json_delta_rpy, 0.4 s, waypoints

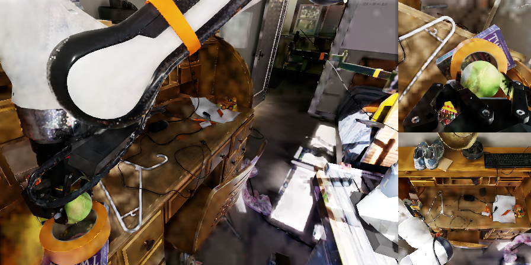R 662 278 120, 5 4 -100, -14 99 3, 61. Camera 369 458 445, 25 -84 -48, -94 -32 7

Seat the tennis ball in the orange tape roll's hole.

{"arm": {"position": {"x": 5.3, "y": 3.4, "z": -22.9}, "rotation": {"roll": -1.6, "pitch": -0.8, "yaw": -0.4}, "grip": 0.25}}
